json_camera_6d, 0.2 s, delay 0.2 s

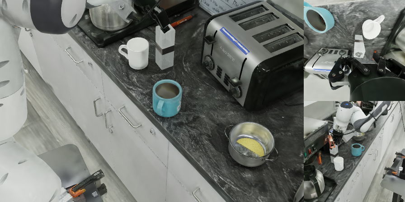R 22 -238 1184, 34 50 80, -51 -61 60, 80. Camera 888, 0 -67 -74
{"arm": {"position": [0.022, -0.238, 1.184], "rotation": [-0.791, 0.609, -0.049, -0.511, -0.615, 0.601], "gripper": 0.080}}

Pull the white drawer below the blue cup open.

{"arm": {"position": [-0.040, -0.194, 1.169], "rotation": [-0.654, 0.722, -0.226, -0.645, -0.377, 0.664], "gripper": 0.046}}
